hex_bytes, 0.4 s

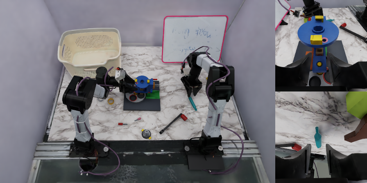R 338 899 491, -4 96 -28, 95 12 29, 36. L -6 813 499, 100 1 -2, -2 -1 -100, 38. Camera 940, 1 87 49, 100 -1 0

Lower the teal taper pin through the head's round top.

8027F28718087F87E99C480080080080080080096B
